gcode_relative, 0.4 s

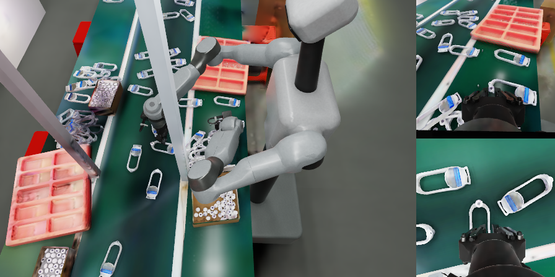R 554 -75 14, 0 0 -100, -20 -98 0, 19. L 266 -181 56, 17 -63 -76, -97 -26 0, 17. Camera 306 632 1272, 1 -51 -86, -100 -3 0

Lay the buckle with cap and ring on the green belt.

T1 G91 G1 X-0.3 Y-0.4 Z16.8 A0.0 B-0.1 C0.0 S20.4
T2 G91 G1 X0.5 Y0.3 Z0.0 A0.0 B0.0 C0.0 S3.4
